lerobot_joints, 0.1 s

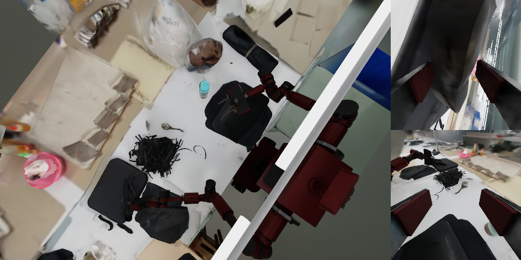R joints 138 -77 -99 -100 64 87 -23, 511 -117 330, 45 78 -43, 87 -50 0, 66. L joints -122 -94 53 -74 32 36 -101, 660 778 112, 68 58 -46, 35 30 89, 56. Camera 551 125 1290, 2 -4 -100, -82 -57 0
{"right_j1.pos": 138.0, "right_j2.pos": -76.6, "right_j3.pos": -99.2, "right_j4.pos": -99.8, "right_j5.pos": 63.9, "right_j6.pos": 86.8, "right_j7.pos": -22.6, "right_grip.pos": 71, "left_j1.pos": -122.4, "left_j2.pos": -94.2, "left_j3.pos": 53.1, "left_j4.pos": -73.7, "left_j5.pos": 31.9, "left_j6.pos": 35.7, "left_j7.pos": -101.4, "left_grip.pos": 61}

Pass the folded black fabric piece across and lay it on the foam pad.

{"right_j1.pos": 138.0, "right_j2.pos": -76.6, "right_j3.pos": -99.2, "right_j4.pos": -99.8, "right_j5.pos": 63.9, "right_j6.pos": 86.8, "right_j7.pos": -22.6, "right_grip.pos": 72, "left_j1.pos": -121.6, "left_j2.pos": -100.0, "left_j3.pos": 55.8, "left_j4.pos": -84.5, "left_j5.pos": 33.2, "left_j6.pos": 43.1, "left_j7.pos": -97.3, "left_grip.pos": 61}
